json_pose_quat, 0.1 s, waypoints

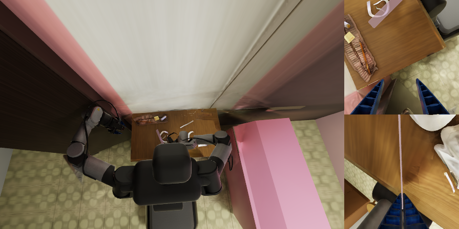R 141 -5 30, -26 43 -86, 31 -81 -50, 2. L 340 336 206, -20 -43 -88, -91 43 0, 55. Camera 62 -34 1324, 32 -2 -95, -6 -100 0
{"right": {"position": [0.141, -0.005, 0.030], "rotation": [0.244, -0.947, -0.186, 0.091], "gripper": 0.002}, "left": {"position": [0.340, 0.336, 0.206], "rotation": [0.208, 0.520, -0.818, 0.131], "gripper": 0.055}}

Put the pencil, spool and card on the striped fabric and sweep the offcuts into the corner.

{"right": {"position": [0.142, -0.010, 0.032], "rotation": [0.240, -0.948, -0.187, 0.087], "gripper": 0.000}, "left": {"rotation": [0.209, 0.520, -0.818, 0.131], "gripper": 0.056}}
